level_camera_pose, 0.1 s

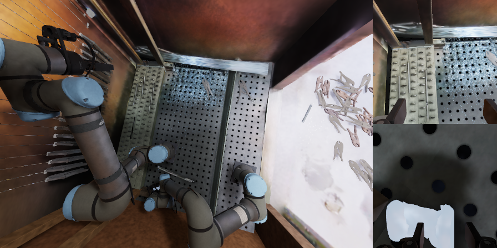R -389 1136 -474, -10 99 -6, 89 12 44, 52. L -421 447 314, 12 88 47, 97 0 -25, 88. Camera 1160, -13 99 11, 99 13 0
R403784132490599494589512544052 L395612328512588547597500475088

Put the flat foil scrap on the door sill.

R402785131489599494589512545052
